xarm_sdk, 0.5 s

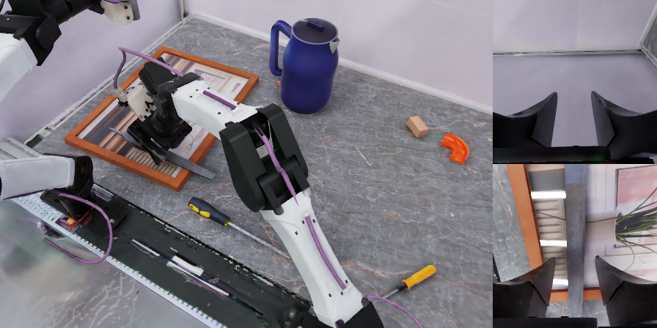R 200 229 35, 0 53 -85, 100 -1 -1, 59. L 318 388 378, 100 -6 -1, -1 -1 -100, 48. Camera -205 -227 716, 54 31 -78, 50 -87 0
right.set_servo_cartesian([199.8, 229.4, 35.5, -179.0, -31.7, 88.6])
right.set_gripper_position(595)
left.set_servo_cartesian([318.0, 388.0, 378.3, -90.7, -0.4, -93.3])
left.set_gripper_position(487)

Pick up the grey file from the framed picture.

right.set_servo_cartesian([199.3, 234.8, 23.6, -179.2, -32.5, 89.3])
right.set_gripper_position(594)
